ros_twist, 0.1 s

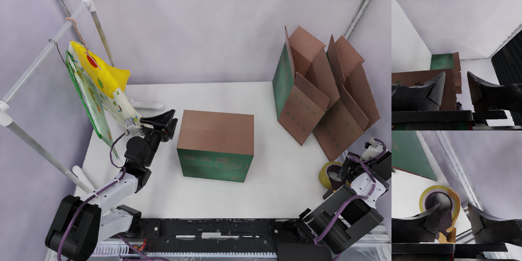R 196 -518 78, 57 -35 -75, -46 -88 6, 64. L 340 156 263, 96 -27 8, -8 2 100, 55. Camera -147 24 953, 53 5 -85, 3 -100 -5

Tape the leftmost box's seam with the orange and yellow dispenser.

right_twist: {linear: {x: -0.024, y: 0.030, z: -0.100}, angular: {x: 0.17, y: 0.11, z: 0.00}}
right_gripper: {position: 0.065}
left_twist: {linear: {x: 0.000, y: 0.000, z: 0.000}, angular: {x: 0.00, y: 0.00, z: 0.00}}
left_gripper: {position: 0.055}
